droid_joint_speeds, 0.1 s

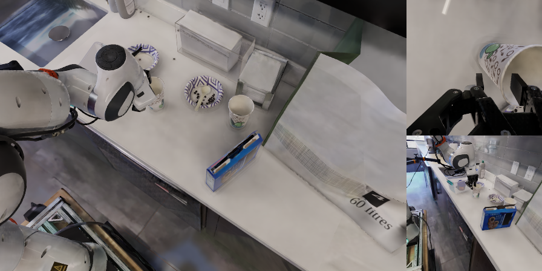R joints 26 -1 -4 -143 8 161 75, 507 206 120, 28 17 -95, 83 46 33, 40. Camera 201 -308 949, 35 29 -89, 66 -75 1

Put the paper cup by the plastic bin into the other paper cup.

[-0.01, 0.06, 0.01, 0.02, 0.08, 0.04, -0.06, 0.54]
